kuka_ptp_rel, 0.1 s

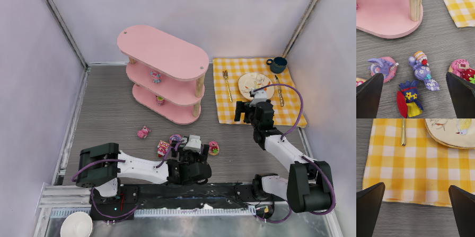R joints 4 68 28 14 4 0, 350 -289 109, 90 1 -43, 3 -100 3, 87. L joints -86 93 48 0 -71 -42, 179 -19 121, 96 -15 -24, -16 -99 -2, 87. Camera -174 26 955, 50 0 -87, -1 -100 -1

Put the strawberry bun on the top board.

L: PTP_REL {A1 -0.75, A2 1.68, A3 1.17, A4 -0.59, A5 -0.22, A6 -0.92}
